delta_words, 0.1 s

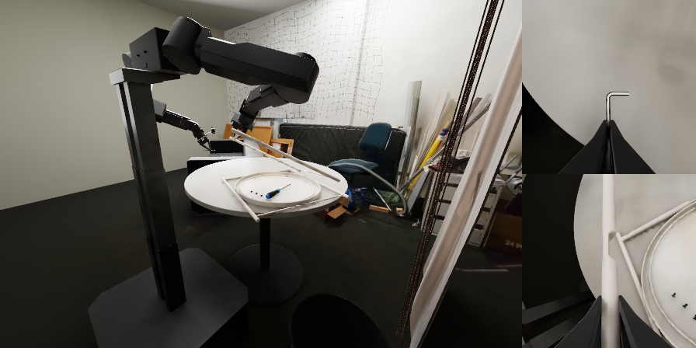R -117 125 975, -44 78 45, 89 46 7, 16. L -352 262 1349, 48 87 11, 22 0 -98, 3. Camera 409, 0 31 95, 100 0 0

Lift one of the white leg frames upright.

R left 14 up 54 away 56 tipaway 2 cw 4 tipleft 5 close 16 L right 0 tipaway 0 close 3
